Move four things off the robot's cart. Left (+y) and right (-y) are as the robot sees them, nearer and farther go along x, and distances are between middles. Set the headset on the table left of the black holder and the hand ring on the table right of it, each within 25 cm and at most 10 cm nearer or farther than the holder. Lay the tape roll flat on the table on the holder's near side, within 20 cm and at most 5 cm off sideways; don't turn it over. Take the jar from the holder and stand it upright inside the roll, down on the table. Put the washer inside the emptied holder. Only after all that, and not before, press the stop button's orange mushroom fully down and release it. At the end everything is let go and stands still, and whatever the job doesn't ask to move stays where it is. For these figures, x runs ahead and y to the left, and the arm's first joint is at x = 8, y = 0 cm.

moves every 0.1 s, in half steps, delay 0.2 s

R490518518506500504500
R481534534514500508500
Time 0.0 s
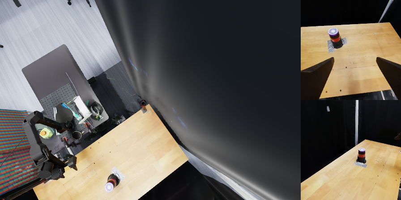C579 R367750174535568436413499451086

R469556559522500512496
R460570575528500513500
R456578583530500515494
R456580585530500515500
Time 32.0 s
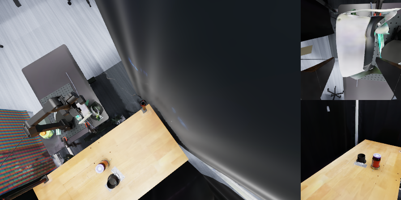C579 R363767290502600509417506444084

R498532498490500512500
R498526498490500512500
R496526498490500512500
R496526496490500510500
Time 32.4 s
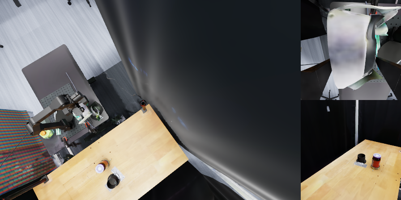C579 R363774290493600502418495443084

R496526496490500510500
R498514498494500506460
R500504500498500502460
R500500500500500500460
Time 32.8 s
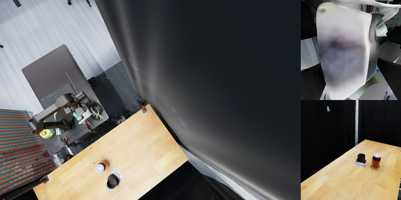C579 R362778289487599497418487444080

R500502500500500500460
R500500500500500500460
R502480500508500492490
R504462500516500482490
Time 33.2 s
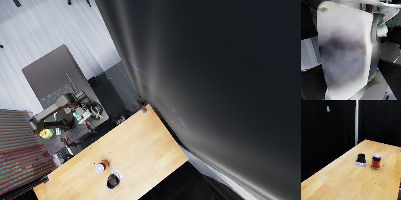C579 R362778289487599496418487444076

R508438498521504474490
R510426496523506469490
R518416492525510467490
R522412488525512467490
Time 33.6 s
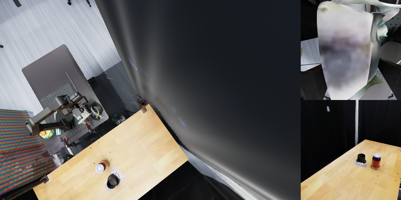C579 R363768289502600509417506445076

R520430490519510474490
R514448492514506480490
R508474496508504490490
R504488500
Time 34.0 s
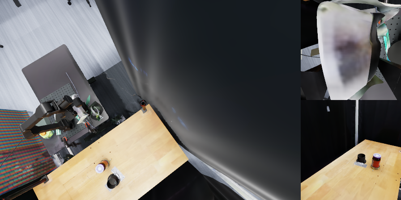C579 R367754287520596521416528453076

hold
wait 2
R520502478494494494490
R537508455488488488490
R560516425480478484490
